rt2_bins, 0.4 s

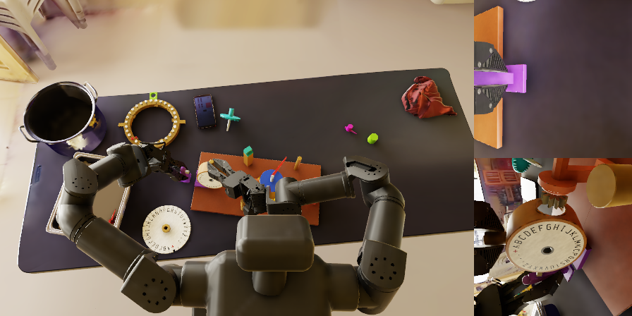R 429 165 160, 67 60 -43, -59 79 19, 18. L 431 286 48, -7 -50 -87, 99 -13 0, 16. Camera -47 52 1351, 39 2 -92, 1 -100 -2

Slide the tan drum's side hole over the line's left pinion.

0 128 126 128 128 126 126 255 128 128 128 128 128 128 255
